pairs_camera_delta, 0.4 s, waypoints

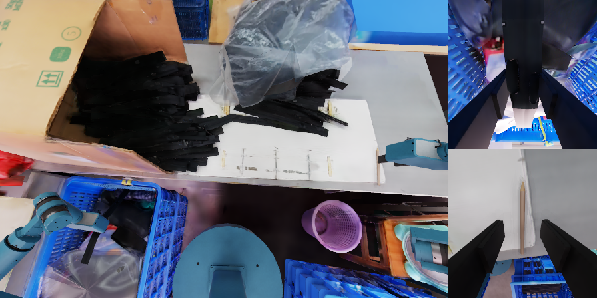R 520 37 584, 3 19 98, 98 19 -6, 43. L -513 330 768, -3 61 79, 99 12 -5, 30. Camera 633, -2 -30 -95

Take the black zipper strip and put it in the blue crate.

R: position x=+1 y=+0 z=-1 rotation rx=-0.3 ry=+0.1 rz=+0.1 grip=-1 | L: position x=-4 y=+46 z=+69 rotation rx=-8.2 ry=-1.3 rz=+0.4 grip=-30
